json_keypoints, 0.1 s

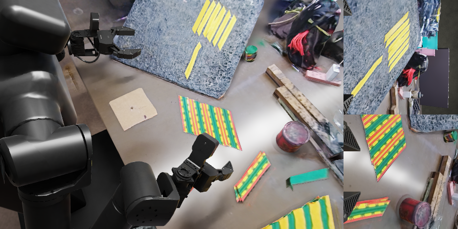R 380 -301 140, 68 26 -69, 41 -91 6, 65. L 366 264 160, 95 -16 -27, -16 -99 0, 108. Camera 135 -485 885, 22 46 -86, 89 -45 -1
{"right": {"points": [298.2, -331.7, 222.2, 362.5, -261.9, 137.4, 396.9, -339.2, 142.1]}, "left": {"points": [252.2, 282.8, 191.8, 355.7, 200.8, 159.7, 376.8, 326.8, 160.1]}}

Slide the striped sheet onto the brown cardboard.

{"right": {"points": [315.2, -297.0, 221.2, 365.1, -231.1, 125.4, 406.0, -299.3, 133.2]}, "left": {"points": [247.8, 313.4, 206.7, 351.2, 231.4, 174.1, 372.6, 357.4, 175.4]}}
